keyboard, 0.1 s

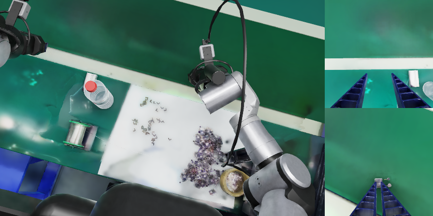R 141 1031 302, -10 85 52, 98 1 17, 11. L -379 892 352, 11 90 42, 96 0 -27, 50. Camera 1056, 0 99 16, 100 0 0

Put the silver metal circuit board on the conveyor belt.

R> f5 s1 x11
